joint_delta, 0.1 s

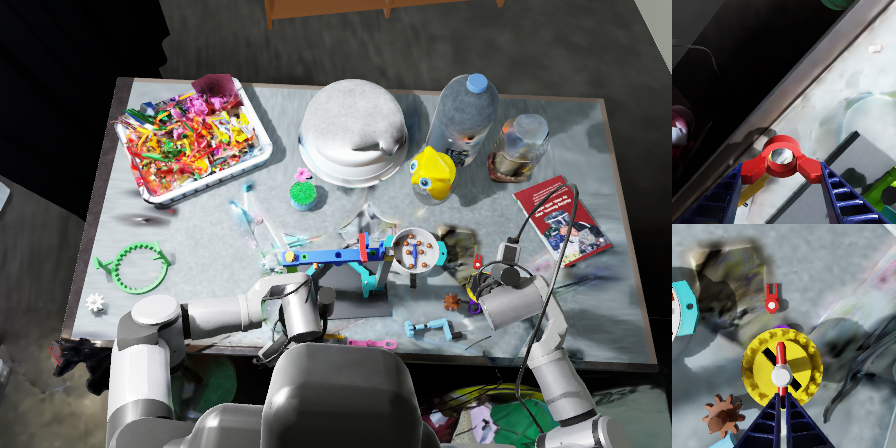R joints -19 -53 15 -102 -37 73 -51, 425 -380 142, 46 -11 -88, -22 -98 1, 6. L joints -57 30 -72 -92 55 80 -120, 291 59 64, -6 6 -100, 71 70 0, 55. Camera 39 -12 1326, 40 0 -91, 5 -100 2

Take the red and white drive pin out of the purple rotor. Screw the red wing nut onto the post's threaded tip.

R503500499497501501501494 L502524516466508508482486
